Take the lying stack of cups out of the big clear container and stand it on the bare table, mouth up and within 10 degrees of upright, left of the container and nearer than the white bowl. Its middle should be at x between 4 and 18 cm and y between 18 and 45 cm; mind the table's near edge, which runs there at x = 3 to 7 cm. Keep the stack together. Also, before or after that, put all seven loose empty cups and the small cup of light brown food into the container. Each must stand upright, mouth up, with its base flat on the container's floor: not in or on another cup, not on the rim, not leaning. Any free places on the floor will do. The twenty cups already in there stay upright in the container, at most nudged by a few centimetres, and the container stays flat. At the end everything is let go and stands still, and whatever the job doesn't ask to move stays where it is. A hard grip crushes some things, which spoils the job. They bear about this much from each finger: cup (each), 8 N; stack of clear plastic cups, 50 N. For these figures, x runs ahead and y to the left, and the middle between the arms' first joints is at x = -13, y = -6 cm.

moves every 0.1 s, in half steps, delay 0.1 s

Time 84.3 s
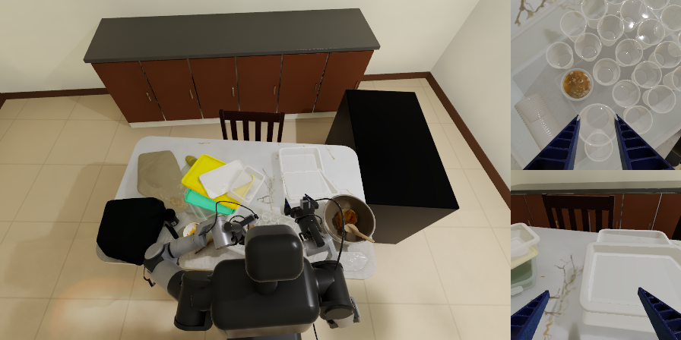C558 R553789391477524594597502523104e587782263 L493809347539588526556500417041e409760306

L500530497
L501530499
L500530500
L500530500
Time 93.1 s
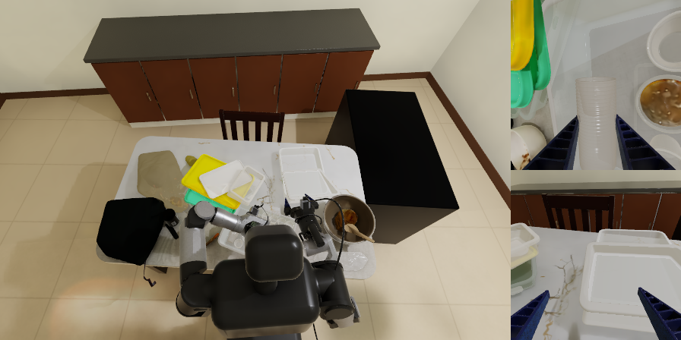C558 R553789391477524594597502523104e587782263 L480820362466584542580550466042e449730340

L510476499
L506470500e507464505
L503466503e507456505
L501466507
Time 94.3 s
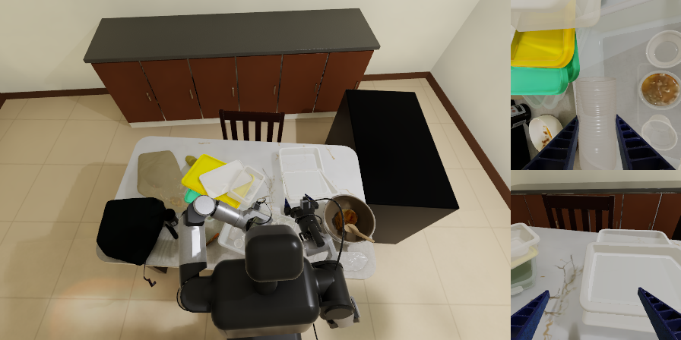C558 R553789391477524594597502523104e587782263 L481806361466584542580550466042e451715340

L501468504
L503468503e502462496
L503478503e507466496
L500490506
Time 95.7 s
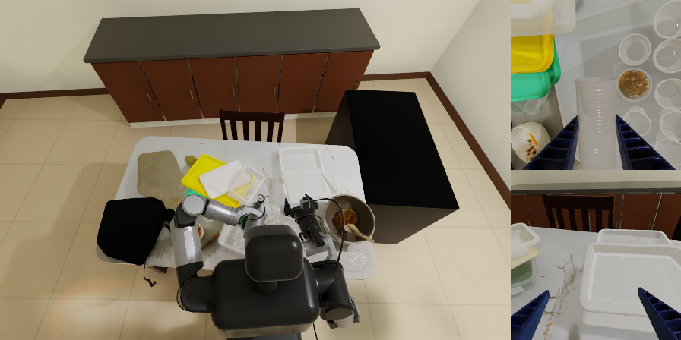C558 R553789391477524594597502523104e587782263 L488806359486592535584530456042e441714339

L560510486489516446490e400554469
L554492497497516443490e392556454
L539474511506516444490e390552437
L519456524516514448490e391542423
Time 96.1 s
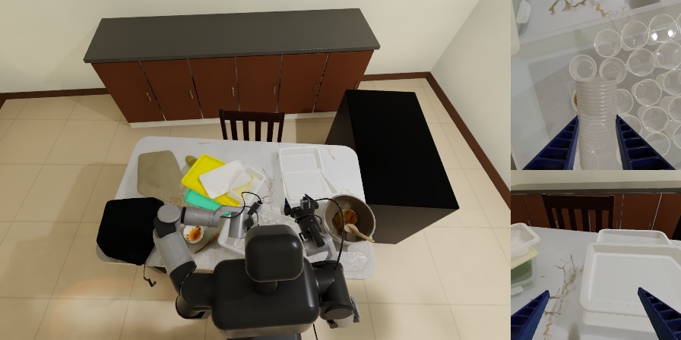C558 R553789391477524594597502523104e587782263 L500806358527591530582494443042e420724331

L495444531524514455490e396530411
L477436528533514462490e406516401
L459432526540514472490e418502399
L453432513542516484490e432488400
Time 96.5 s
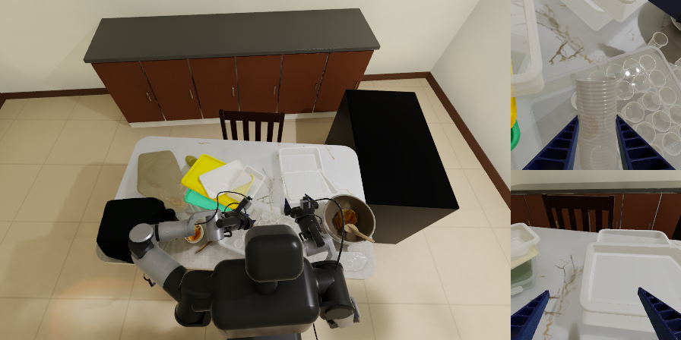C558 R553789391477524594597502523104e587782263 L499794364557571542571484431042e400729313

L452436503543516491490e446476406
L458442489541520498490e457468415
L466450480537520505490e470464428
L474458477532520506490e481462442
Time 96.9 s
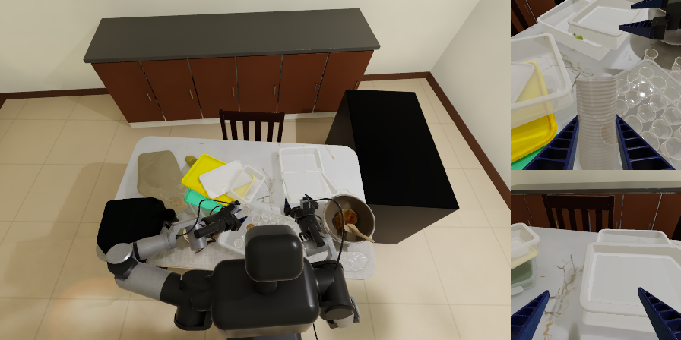C558 R553789391477524594597502523104e587782263 L489780364566553552560504420042e389724295

L484470474525518504490e487464455
L488480478518512505490e492472470
L497488484508508503490e497484484
L500494494e499496493
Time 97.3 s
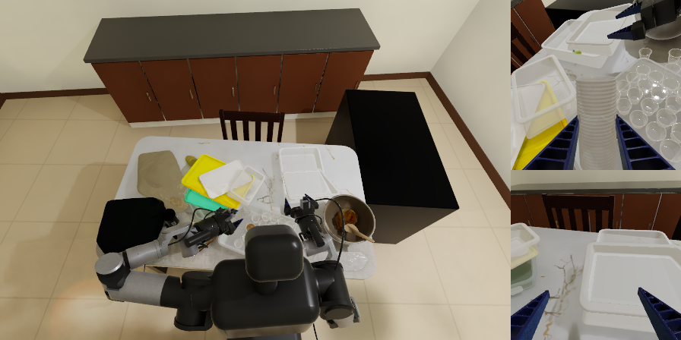C558 R553789391477524594597502523104e587782263 L486775359571547553550520416042e386717287

hold
hold
hold
hold
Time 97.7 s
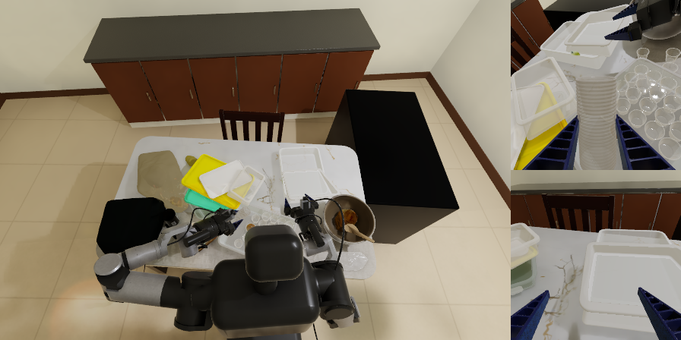C558 R553789391477524594597502523104e587782263 L486774359571547552549520415042e386717286

L503500500501500499490e499506499
L511500498500502492490e499518499
L523500496500504482490e499534496
L527498497500504473490e500552492
L527494500500502467490e501566483
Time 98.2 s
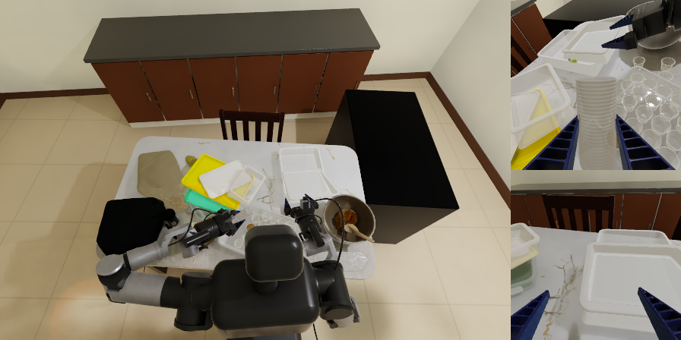C558 R553789391477524594597502523104e587782263 L490774358576540551549516414042e386723285

L518490505501496459490e506576473
L504486513504488453490e511584458
L479490521508480452490e516588443
L450494526512470454490e524588425
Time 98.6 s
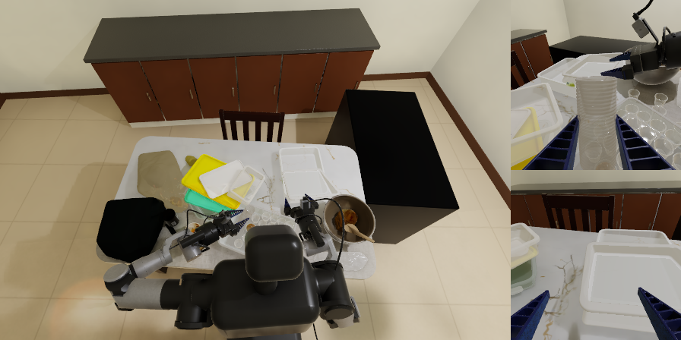C558 R553789391477524594597502523104e587782263 L493770360582513555555503417042e388738278

L416504527512460457490e533580408
L384514523512450462490e543570395
L354530510513440470490e552556387
L331544488513434478490e560542382
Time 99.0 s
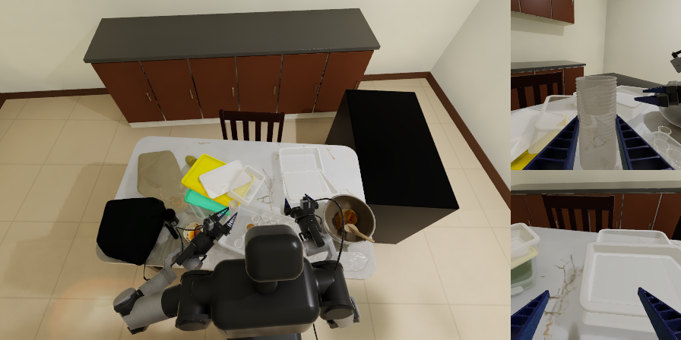C558 R553789391477524594597502523104e587782263 L474770365561483577577492437042e395754260

L319556460508430488490e566526382
L317560436506428497490e570510386
L325558412503430503490e572498398
L344552398500436508490e569488412
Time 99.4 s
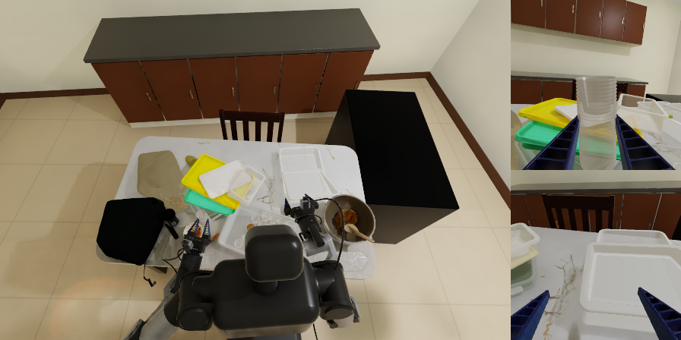C558 R553789391477524594597502523104e587782263 L437780355515473595598489481042e409759237

L369542392496444514490e562482426
L397532399496454514490e553480442
L425520419497466511490e541484458
L457510452495482507490e524488476
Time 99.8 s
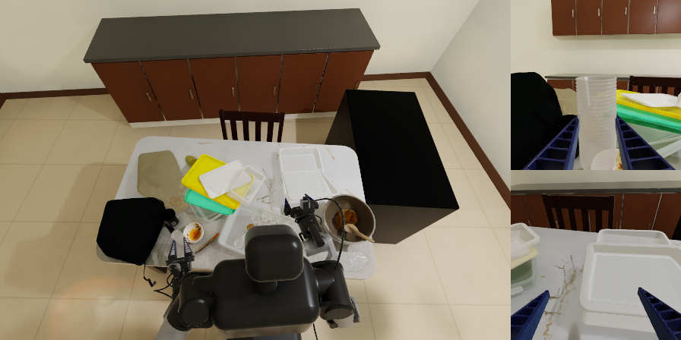C558 R553789391477524594597502523104e587782263 L413788335481474595598498519042e421756223

L483502481497492503490e508494491
L496500496
hold
hold
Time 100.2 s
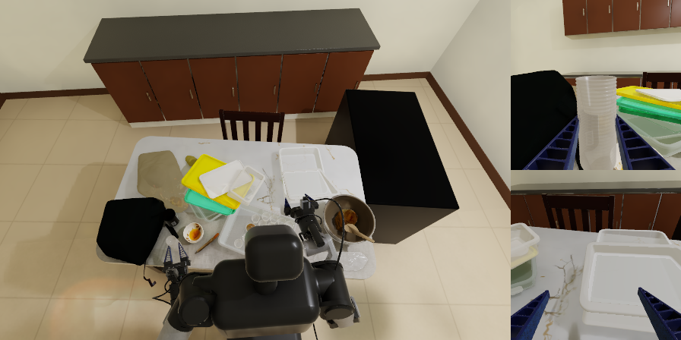C558 R553789391477524594597502523104e587782263 L409789330476475594597500525042e423755220

hold
L503512500
L501524501
L501530501
L501520501
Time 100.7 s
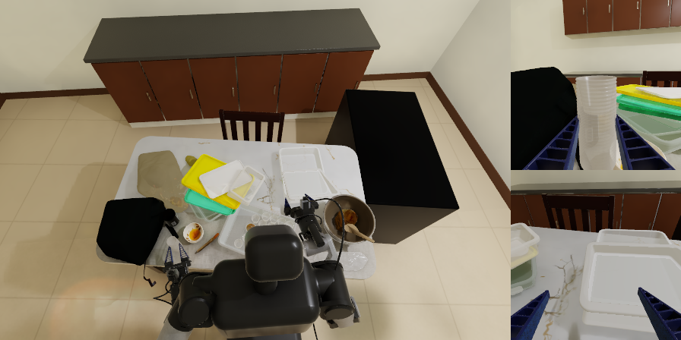C558 R553789391477524594597502523104e587782263 L409792330476475594597500525042e423757221

L501522501
L500526500
L501530499
L503522500
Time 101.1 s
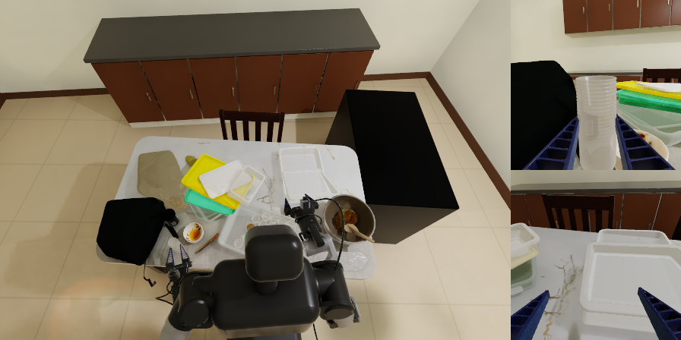C558 R553789391477524594597502523104e587782263 L409797330476475594597500525042e424760224

L501522501
L501526501
L501530501
L501522501
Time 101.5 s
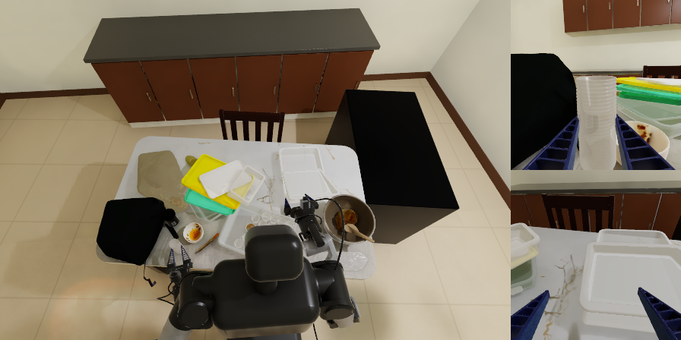C558 R553789391477524594597502523104e587782263 L409802330476475594597500525042e425763226

L501522501
L501526501
L501518501
L501510501
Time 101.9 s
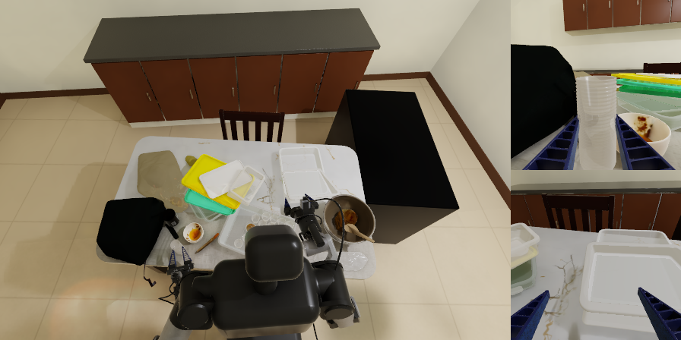C558 R553789391477524594597502523104e587782263 L409806330476475594597500525042e425766229

L503508500
L503506500501502499530
L501502501501502499530
L501500501500500500520
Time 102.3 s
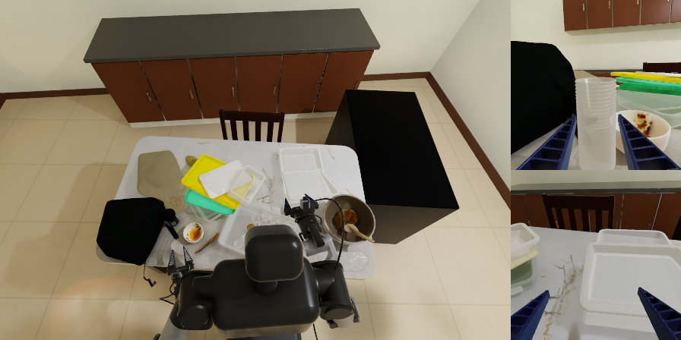C558 R553789391477524594597502523104e587782263 L409808330476474594597500524058e426767230

hold
hold
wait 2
L502494490
L505486482
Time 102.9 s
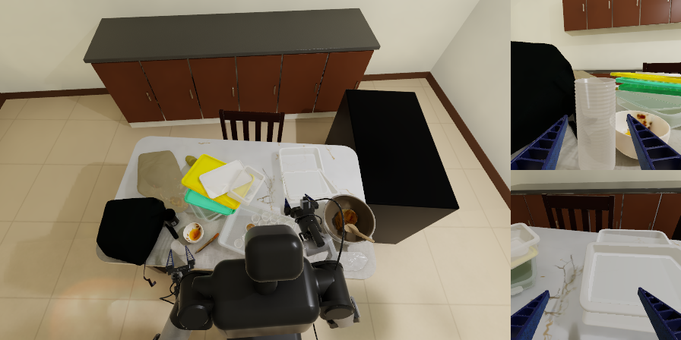C558 R553789391477524594597502523104e587782263 L409807330476474594597500524070e426767229

L507482478
L505484482
L505486482
L507484481
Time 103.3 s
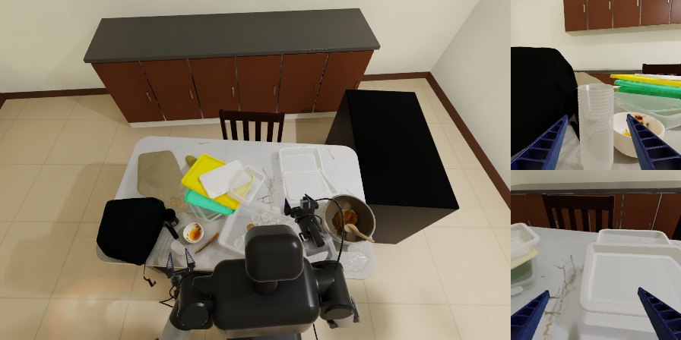C558 R553789391477524594597502523104e587782263 L410804326476475594597499525070e426764226

L507482478
L507480478e513482478
L507480478e514482477
L503480476
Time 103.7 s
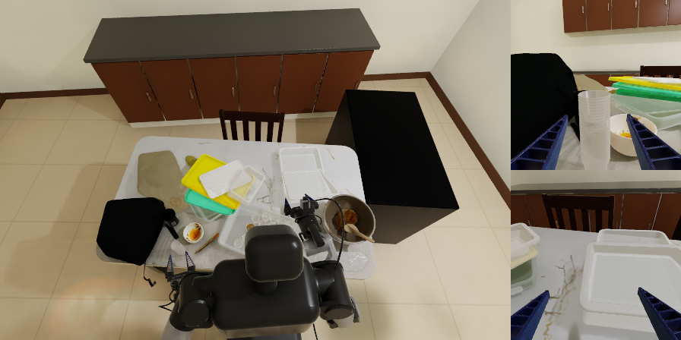C558 R553789391477524594597502523104e587782263 L411801322477475594597500524070e427761222

L501486483
L499492493
hold
hold
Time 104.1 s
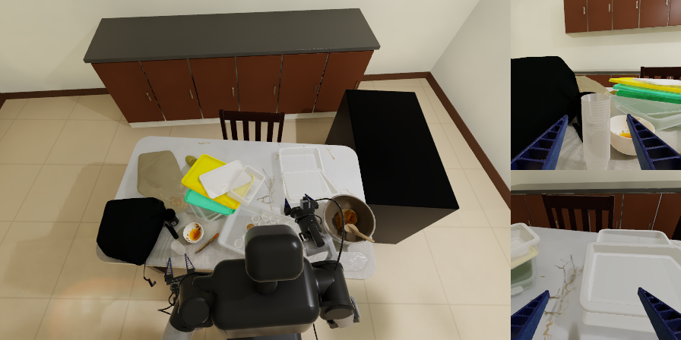C558 R553789391477524594597502523104e587782263 L412799319476475594597499525070e428758220

hold
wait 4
R500490492500500500460
R501480483500500500460
R502484487500500500466
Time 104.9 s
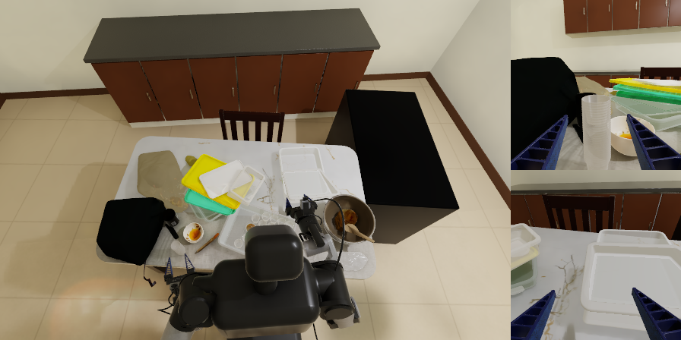C558 R553788390477524594597502523080e587782262 L412799319476475594597500524070e428758220

R502496496500500500485
R501502499500500500495
hold
hold
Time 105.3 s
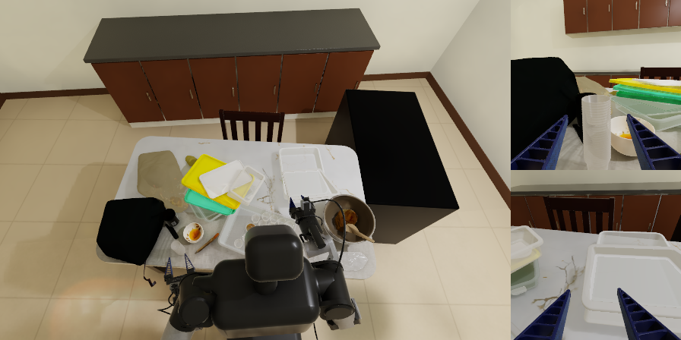C558 R553786389477524594597502523056e587781262 L412799319476475594597500524070e428758220

hold
R493502498497498500500e505500503
R472506496491490502500e519498518
R442508490484480506500e538494539
R425514479476470503500e552488558
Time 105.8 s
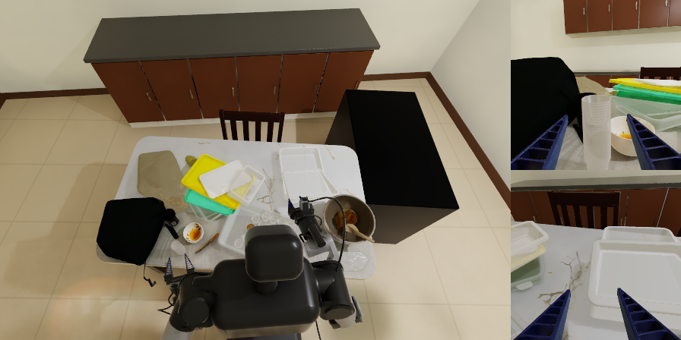C558 R549788388472529592596505527056e590780264 L412799319476475594597500524070e428758220

R416522463469464498500e561480574
R422530443464460489500e568468584
R441538422459458481500e569454592
R474540408456462472500e567442593
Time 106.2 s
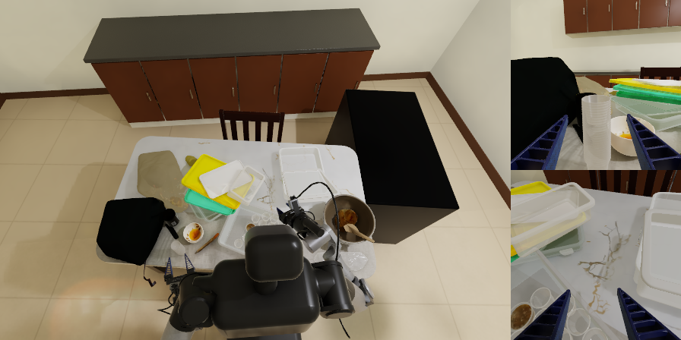C558 R534795378452552571586512549056e603775279 L412799319476475594597500524070e428758220

R510540400455466462500e562430590
R547536399457470455500e555422582
R576524408463476453500e546420569
R591510421469482453500e537424553
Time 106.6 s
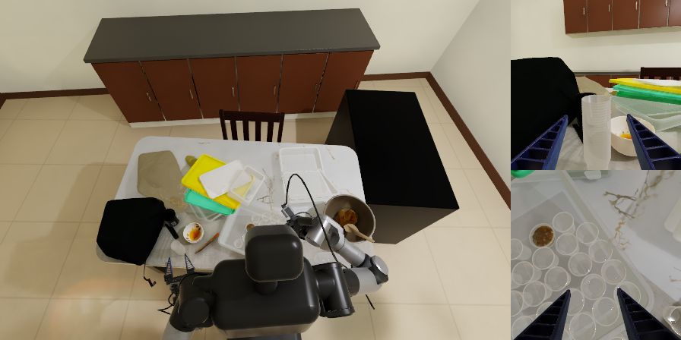C558 R538804356459584536576509565056e615761297 L412799319476475594597500524070e428758220

R590498438475488458500e527432543
R575490457483492467500e520446528
R547492474491496481500e512468513
R517496492497498494500e505488503
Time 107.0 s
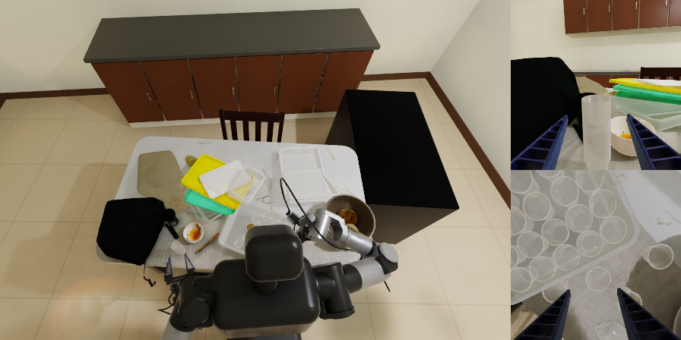C558 R555805344481596519572501569056e620749305 L412799319476475594597500524070e428758220

R504498499
hold
hold
hold
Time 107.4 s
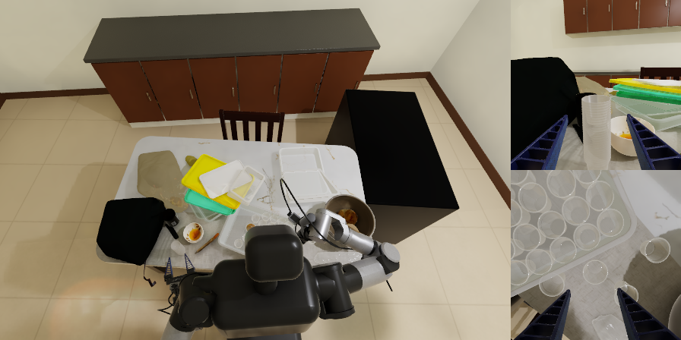C558 R556804343483597518572500570056e621748304 L412799319476475594597500524070e428758220

hold
R499522501
R500546503
R500558500e502506490
R499558501e500502494
R503558500
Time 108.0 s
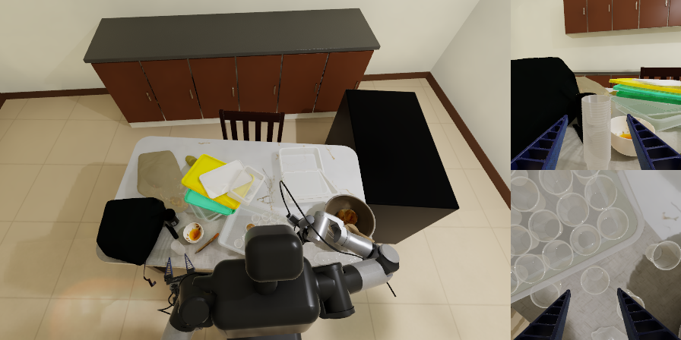C558 R556813344482597519572500570056e621749302 L412799319476475594597500524070e428758220

R500558497
R499548496
R500538497
R499526499
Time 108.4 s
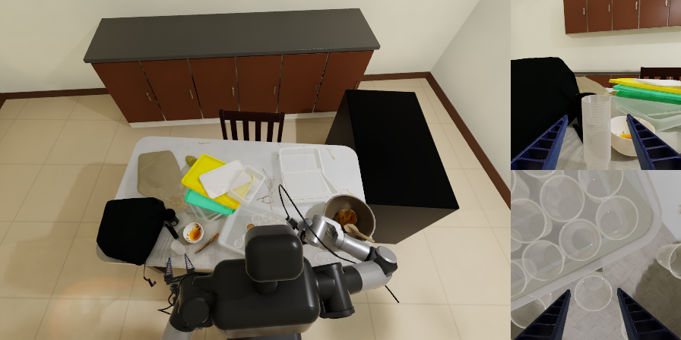C558 R557823344483597518572500570056e620752300 L412799319476475594597500524070e428758220

R499518499
R499508499500500500495
R499504499500500500495
R497502500500500500495
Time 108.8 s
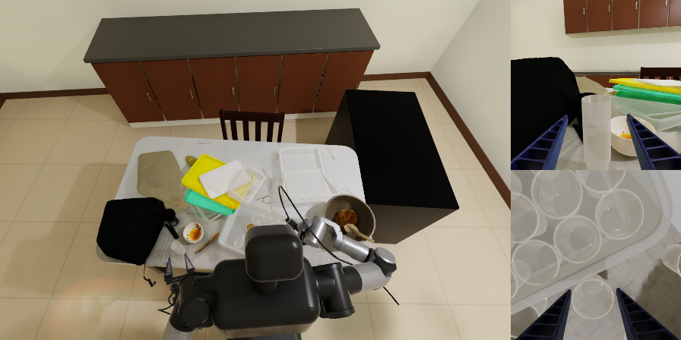C558 R557826344483597518572500570053e620753299 L412799319476475594597500524070e428758220

R497502500500500500495
R497500500500500500495
R499500501500500500495
R499500501500500500495
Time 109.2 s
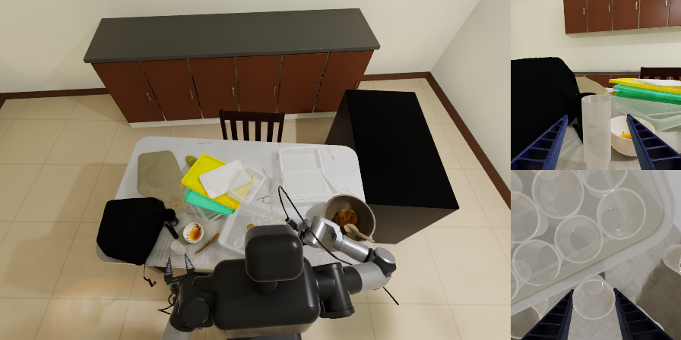C558 R557826344483597518572500570046e620753299 L412799319476475594597500524070e428758220

R500500500500500500495
R499500499500500500495
hold
hold
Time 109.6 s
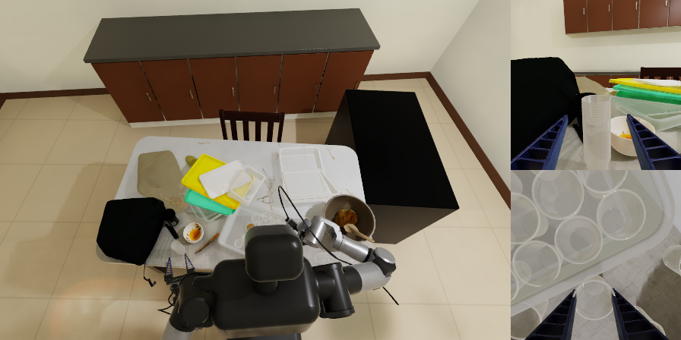C558 R557826344483597518572500570041e620753300 L412799319476475594597500524070e428758220

hold
R500488500
R500476500
R501456504
R503442503
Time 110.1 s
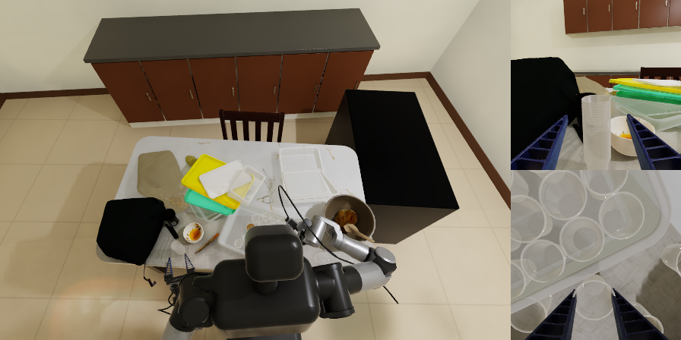C558 R556823344483597517572500570041e620752301 L412799319476475594597500524070e428758220

R503420506
R503406506
R463410522
R427422536e447476609
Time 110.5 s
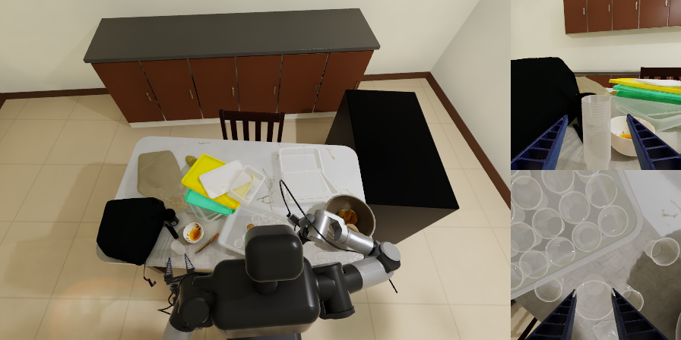C558 R555807344483597517572501569041e621746306 L412799319476475594597500524070e428758220

R443456524e465476575
R488486513
hold
hold
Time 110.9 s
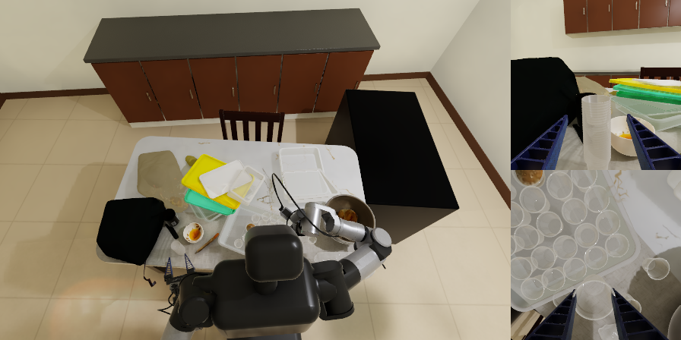C558 R547799348483597518572500570041e615744318 L412799319476475594597500524070e428758220

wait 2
R496500504e496500504
R476500516498502504500e485506516
R451500533497504508500e467512532
R427500547497504511500e448514547
